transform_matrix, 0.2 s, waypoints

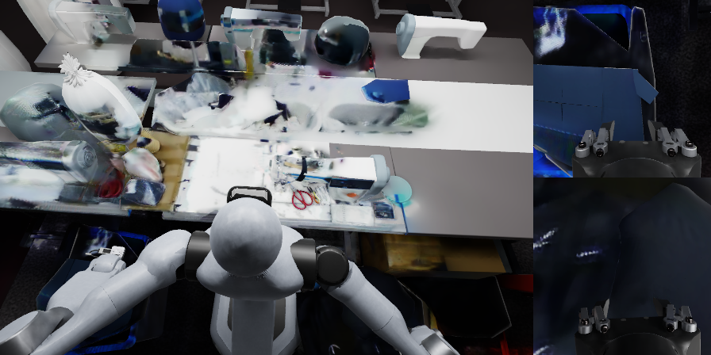R -134 -621 -219, 13 4 -99, 94 32 14, 65. L -32 550 24, 0 26 -97, 1 -97 -26, 49. Camera -166 -46 1214, 49 3 -87, 6 -100 1
right matrix: -0.326 0.936 0.130 -0.134 0.945 0.323 0.045 -0.621 0.000 0.137 -0.991 -0.219; gripper: 0.065
left matrix: 1.000 0.005 0.001 -0.032 0.005 -0.966 0.258 0.550 0.002 -0.258 -0.966 0.024; gripper: 0.049

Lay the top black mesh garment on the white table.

right matrix: -0.359 0.924 0.128 -0.134 0.933 0.356 0.049 -0.622 0.000 0.137 -0.991 -0.224; gripper: 0.064
left matrix: 1.000 0.003 0.000 -0.032 0.003 -0.966 0.259 0.550 0.001 -0.259 -0.966 0.024; gripper: 0.050
